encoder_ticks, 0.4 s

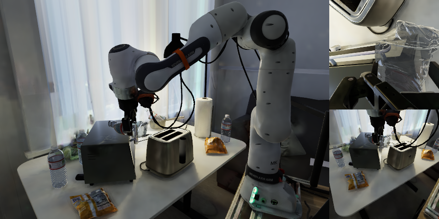R joints 16 0 18 -119 -24 115 17, 490 232 277, 18 -29 -94, -45 82 -35, 74. Camera -53 797 567, 53 -80 -26, -83 -55 0
2235,2042,2248,692,1776,3355,2245,74

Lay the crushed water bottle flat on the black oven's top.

2239,2262,2227,969,1716,3281,2211,34
